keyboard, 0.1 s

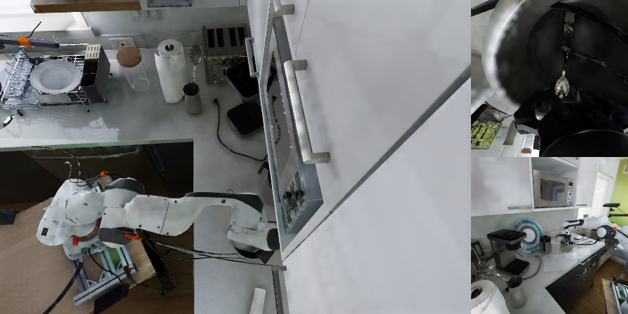R 41 1272 311, -28 91 30, -65 5 -76, 46. Camera 1315, 1 89 46, 100 -1 0

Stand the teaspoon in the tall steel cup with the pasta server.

> x4
